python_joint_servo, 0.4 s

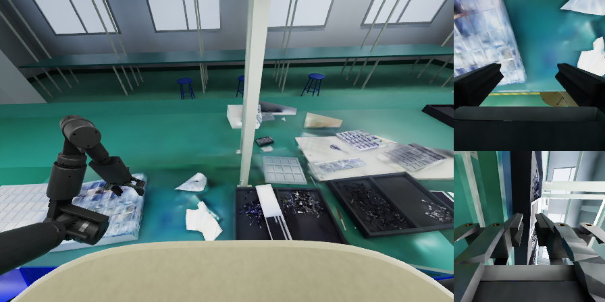R joints -88 85 -33 -85 -71 114 18, 253 -206 29, 97 8 -24, 24 3 97, 19. L joints -126 -80 111 -112 -34 140 -39, 460 414 181, -2 -1 -100, -1 -100 1, 78. Torso joints 93. Base. Camera 113 -1 746, 73 2 -68, 0 -100 -3
right.servo_j([-1.537, 1.480, -0.568, -1.477, -1.231, 1.984, 0.315])
right.gripper.move(0.019)
left.servo_j([-2.202, -1.389, 1.937, -1.952, -0.600, 2.440, -0.673])
left.gripper.move(0.078)
torso.move(0.093)
base.move(0.000, 0.000, 0.000)

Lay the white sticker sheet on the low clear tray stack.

right.servo_j([-1.531, 1.480, -0.566, -1.483, -1.229, 1.979, 0.315])
right.gripper.move(0.022)
